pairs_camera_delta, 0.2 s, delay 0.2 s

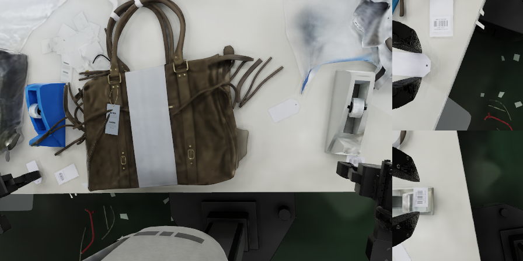R 371 85 655, 25 -6 97, -96 -12 24, 52. L -559 163 1007, 24 -7 97, -88 41 25, 41. Camera 850, -25 6 -97

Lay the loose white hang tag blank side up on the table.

R: position x=+0 y=+0 z=+0 rotation rx=+0.0 ry=+0.0 rz=-0.1 grip=+1 | L: position x=+5 y=+0 z=+3 rotation rx=-0.2 ry=+0.8 rz=+0.8 grip=-6
